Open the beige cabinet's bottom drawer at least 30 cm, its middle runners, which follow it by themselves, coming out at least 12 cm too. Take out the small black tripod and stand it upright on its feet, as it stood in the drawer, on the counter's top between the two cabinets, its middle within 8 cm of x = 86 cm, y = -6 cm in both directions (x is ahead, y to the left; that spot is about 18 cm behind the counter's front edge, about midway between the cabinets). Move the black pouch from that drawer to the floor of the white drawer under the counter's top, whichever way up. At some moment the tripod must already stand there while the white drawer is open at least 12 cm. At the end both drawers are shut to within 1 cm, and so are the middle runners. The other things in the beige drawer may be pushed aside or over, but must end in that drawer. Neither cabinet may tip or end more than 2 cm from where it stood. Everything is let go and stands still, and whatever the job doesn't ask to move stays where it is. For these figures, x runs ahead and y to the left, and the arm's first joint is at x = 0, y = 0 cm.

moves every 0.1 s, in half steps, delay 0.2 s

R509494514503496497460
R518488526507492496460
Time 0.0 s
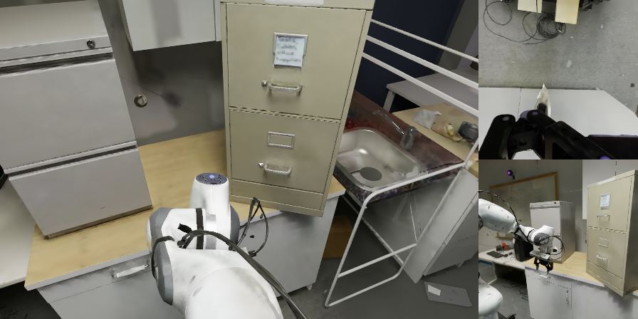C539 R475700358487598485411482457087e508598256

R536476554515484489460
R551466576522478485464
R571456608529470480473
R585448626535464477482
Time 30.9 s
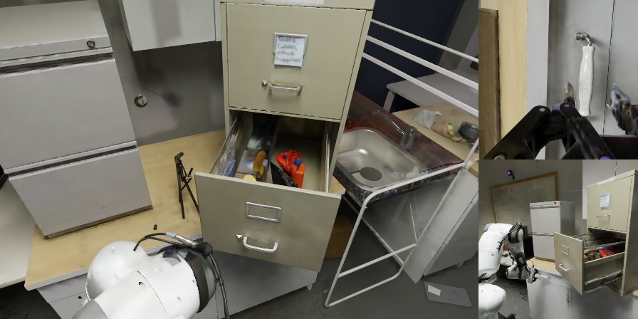C539 R404747390487547587520588456041e469618306

R485552565494498500500
R485542553494498500500
R489528533494498500500
R491516518494498500500
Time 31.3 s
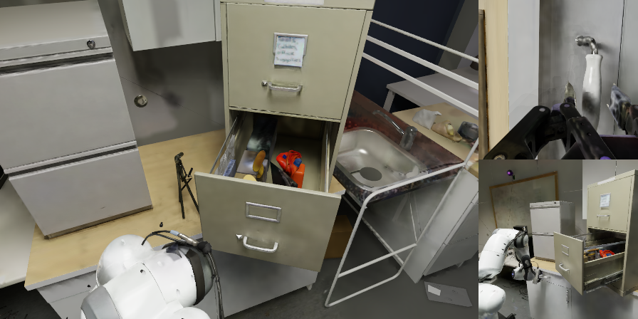C539 R402755402487546588519588456041e466627314

R494510506493498498460
R496504501493498498460
R499504498493498498461
R502502499495498497470
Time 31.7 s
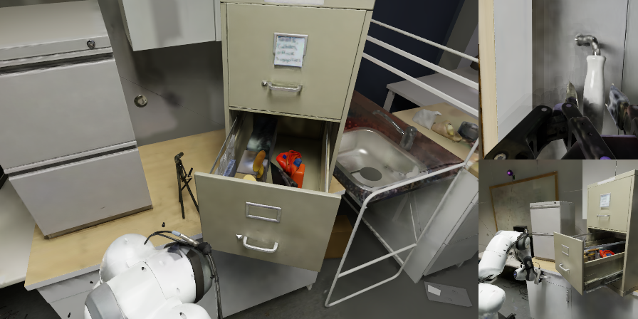C539 R401758405487547588518588456034e465630316

R504502499497498497480
R504500499497500499487
R504500499497500499487
R504500499497500499487
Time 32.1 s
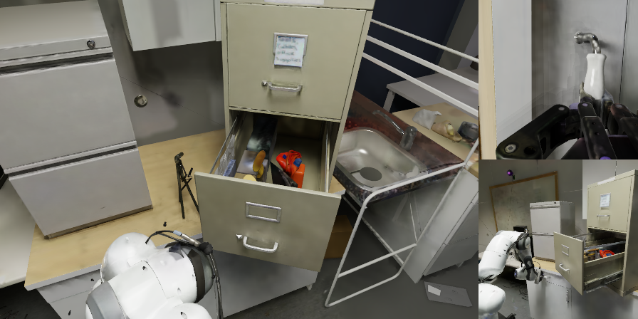C539 R400758405487548587519587455013e465630317

hold
hold
hold
hold
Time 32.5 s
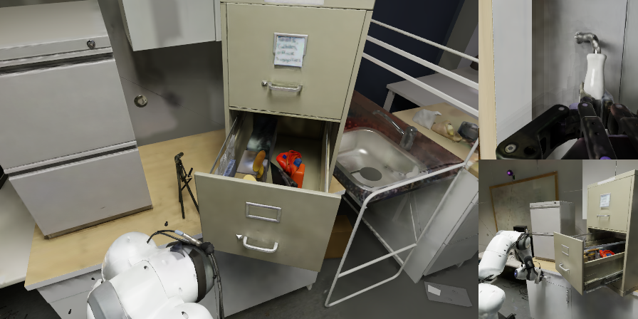C539 R400758405486549586520587454013e466630317

R507500487
R512500477
R522500456
R531500432
R544500398
R556500371
R565500352
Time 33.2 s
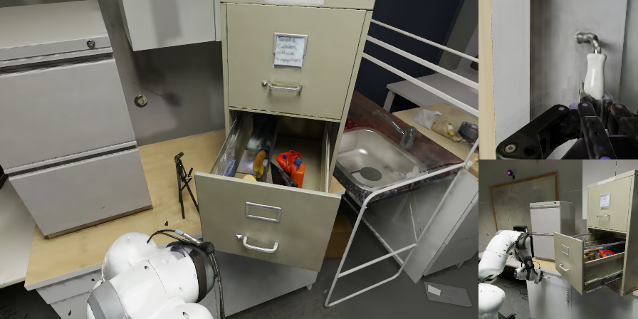C539 R401758403486549586520586454013e466629316

R571500338
R574500333
R575500330
R575500330
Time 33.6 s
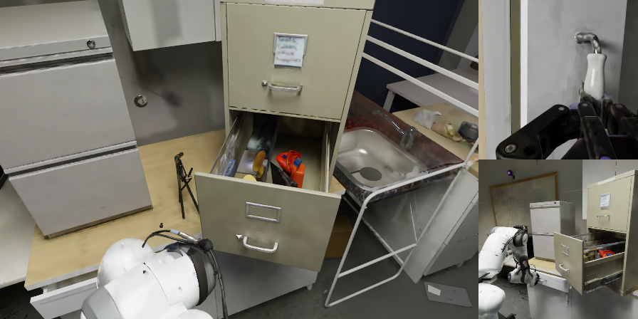C539 R407758387487549586520586454013e468623311

R576500332
R573498337
R570498342
R564498361
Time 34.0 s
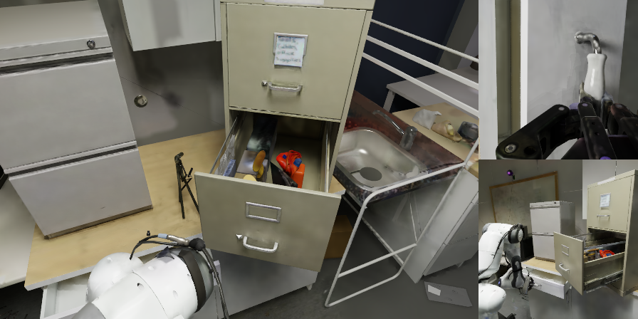C539 R415758368487549586521586454013e468617303

R558498377
R547498404
R539498423
R530498447
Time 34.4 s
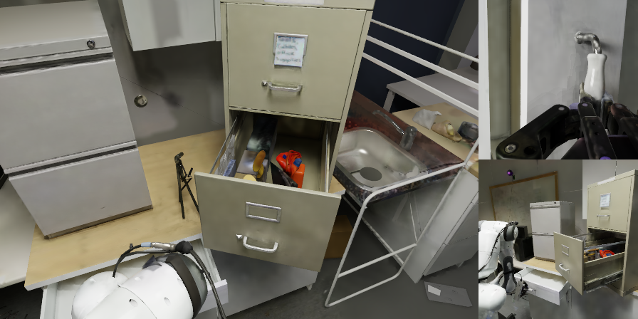C539 R422758350487550586521586453013e468613296

R522498464
R519498473
R516498478
R515498481
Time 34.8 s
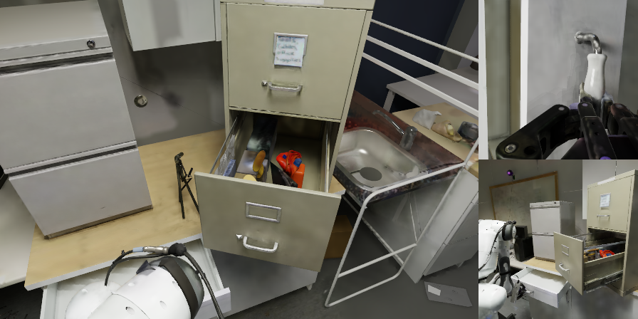C539 R425758345487550586521586453013e468612294

R513498488
R510498493
R510498497
R509498501
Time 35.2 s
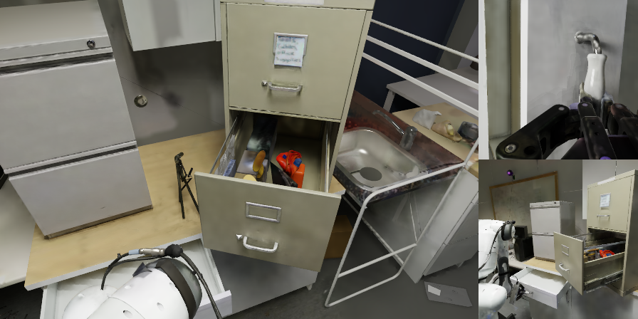C539 R426758342486550586521586454013e468611293

R508498504
R506498505
R506498505
R506498505
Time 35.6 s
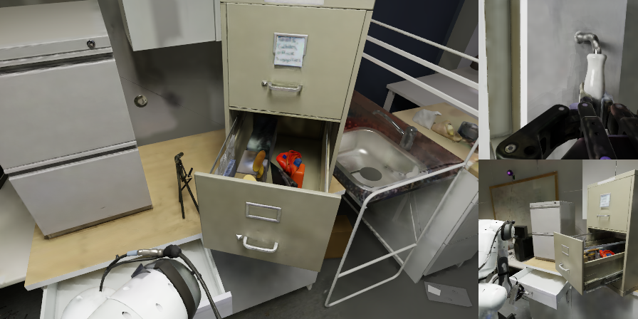C539 R426758341486549586520586454013e467611292

R506498505
R506498505
R506498505
R506498505
R506498505502502499529
R506498505502502499529
R506498505502502499528
R490494509503500501520
R481490514503498503512
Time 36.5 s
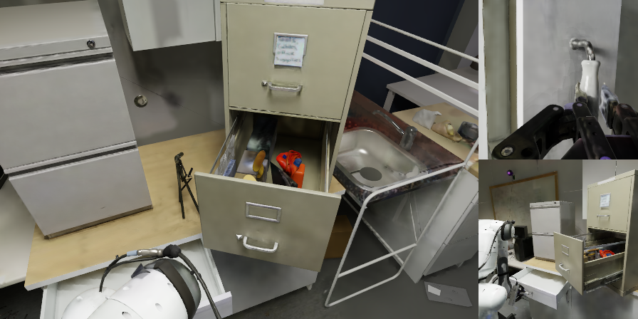C539 R428759341488550586520586453026e467611292

R479490513
R481492512
R484494509
R489498505
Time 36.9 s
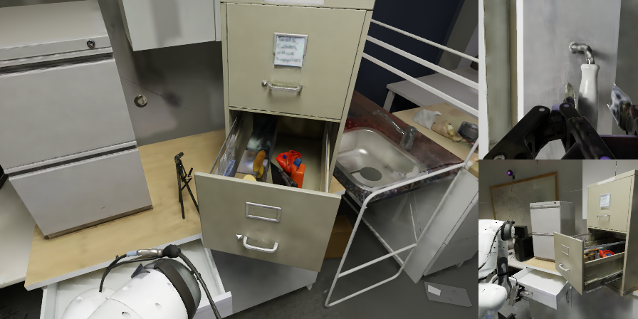C539 R428758341488549586519586453042e467611292

R494500502
R494500502
R494500502
R494500502
R498492488
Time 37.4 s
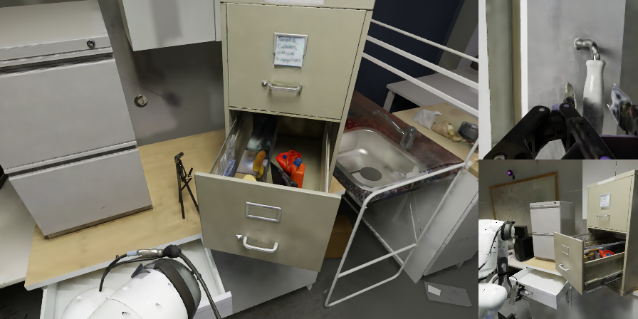C539 R427758342487549586519587454042e467611292

R501484475
R506458452497506503500
R516434430493512504500
R523402445483530514500
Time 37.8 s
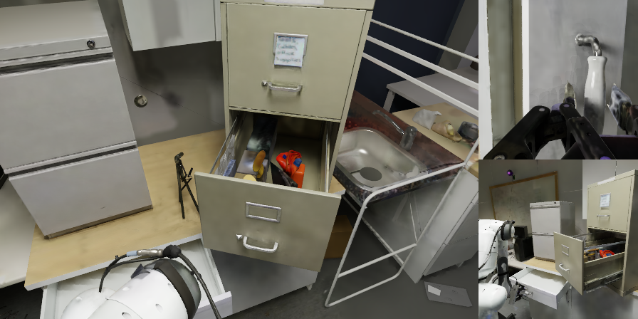C539 R426757341486549586519587454042e468610290

R524374469475542520500
R527348498473552529500
R529334514471556534500
R541324525476554537500
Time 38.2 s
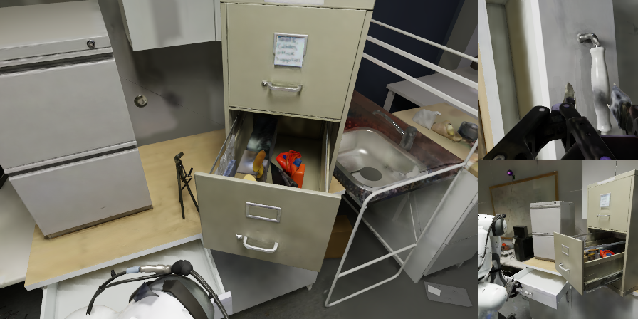C539 R426746335496556583505583444042e478603277

R549320531478552538500
R555322535485546538500
R557328535488542537500
R556336531492540534500
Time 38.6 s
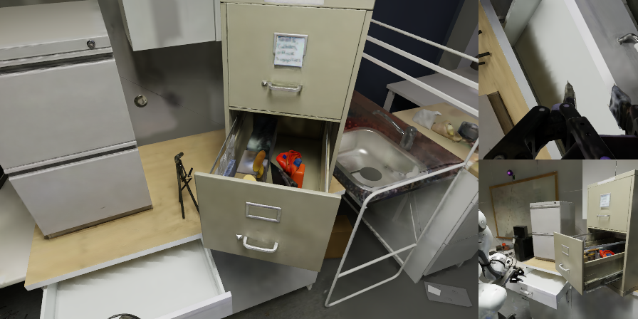C539 R430720342509566575474574438042e499598253

R553342530491538532500
R550344533491540530500
R547346536489540531500
R543350537486540529500
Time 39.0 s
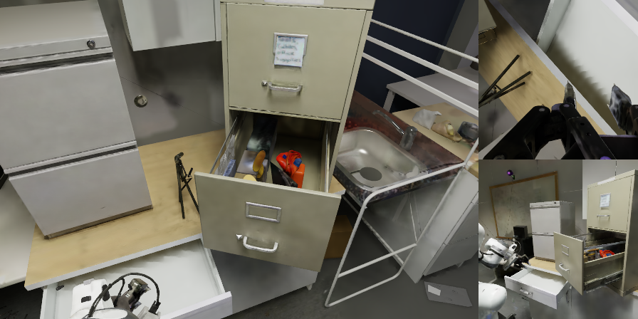C539 R438692351513569571448566446042e515602237

R540352540486540529500
R536354541484540530500
R533356546484540530500
R537358551484540528500
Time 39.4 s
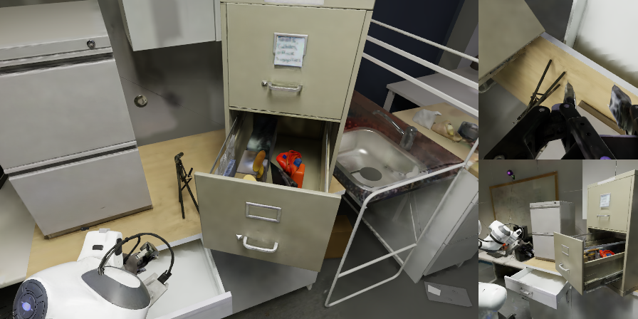C539 R446666358516572567428555458042e522606233

R539360557482540529500
R545370565482542529540
R552378572480542531540
R565392580480542531540
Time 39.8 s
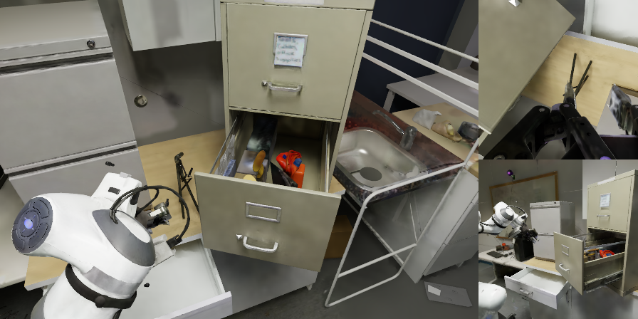C539 R455640365517576563412541475043e521605234

R573402586480542531532
R585416591480542529524
R592428593480542529515
R599442597480540529507
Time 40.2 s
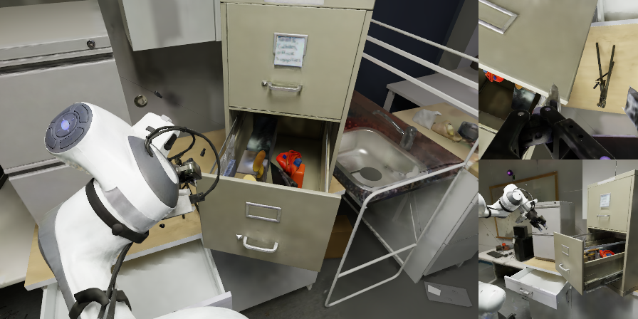C539 R470620376518581556403526495074e516602240

R604450600482540529500
R609472607482540531500
R610492610482542531500
R605530616483542533500
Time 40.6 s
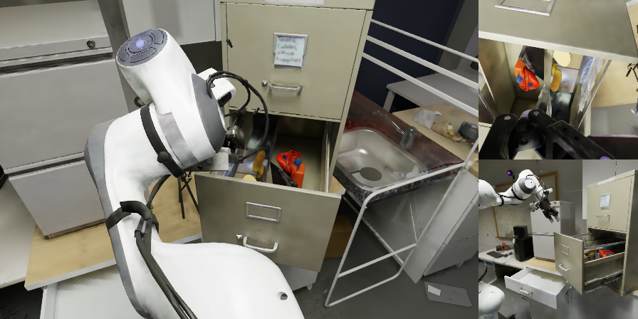C539 R492608388518585549402511517086e511599251

R599560618483544533500
R586596616485544532500
R577618614487544531500
R571630614491542530500
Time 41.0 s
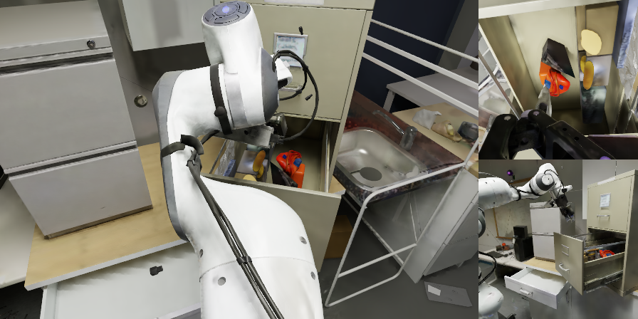C539 R514609402515590540408498539086e508598265

R569636613492542530500
R564640610492540530500
R559646607490538528500
R538646601486530523500
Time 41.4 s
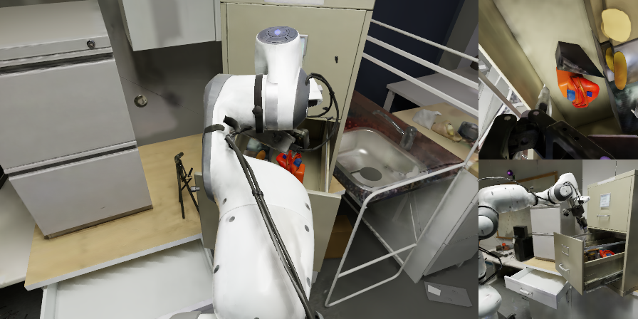C539 R530627415511594534419489558086e506599279

R521644596483522518500
R500630586481512514500
R488616577481506512500
R481590560484502509500
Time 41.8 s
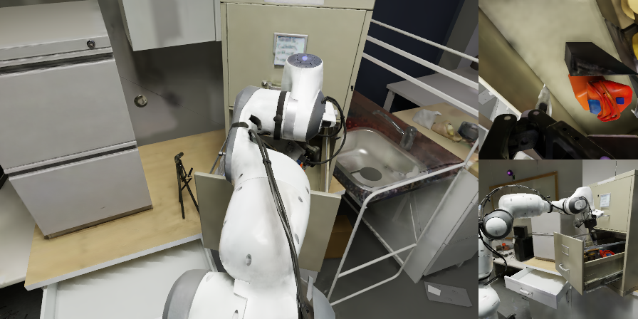C539 R540647425507596526430486570086e506604293

R477570547486500509500
R474546531490498507500
R471530522492498509500
R471522513494498508500
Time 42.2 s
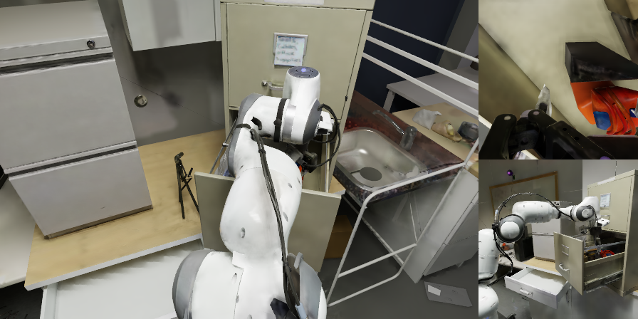C539 R542658433506598520433489573086e506609304

R470520511495498510500
R469522510495498510500
R469524510495498510500
R476524510495498506500
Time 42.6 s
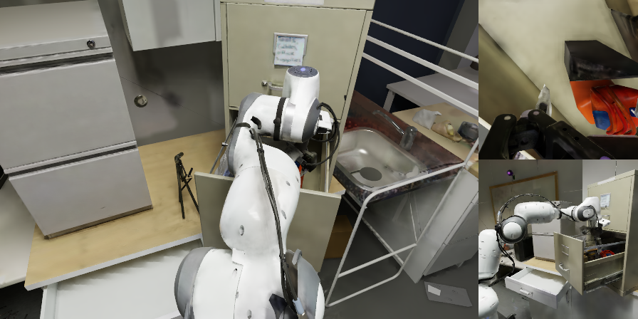C539 R542658434506598519433489573086e506611307

R484518509
R491508505
R496500501
R499494498
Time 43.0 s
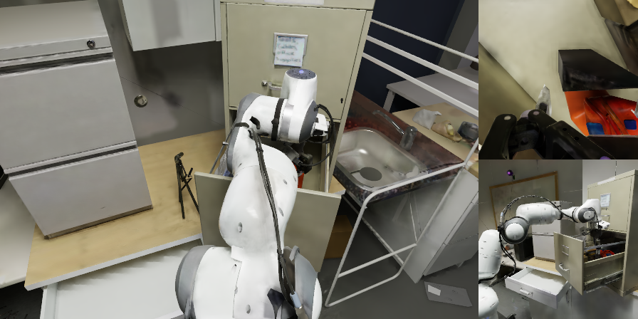C539 R539662435503598517433489573086e505612309

R501494496
R501498496
R499500496
R497500497
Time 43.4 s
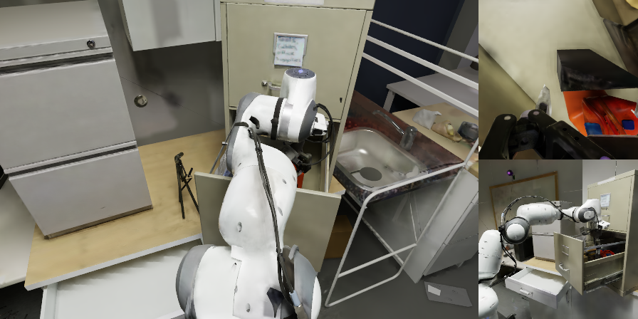C539 R538662435503599517433489573086e505613309

R497500497
R499500496
R499500496
R499500496
R500516500
R499532503500498500500
R497564511
R498590521502496499500
R499600525
R501602525
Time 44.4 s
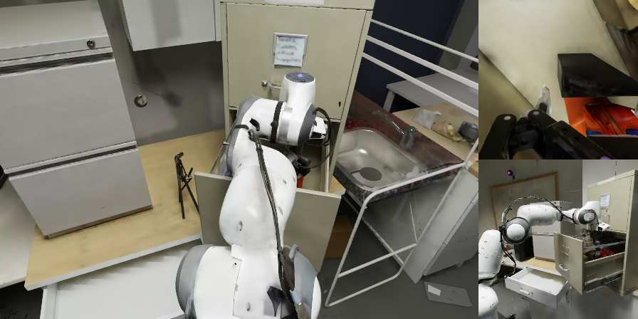C539 R538666435502599516432490573086e505613310

R503590522
R503578518
R505564515
R504554513
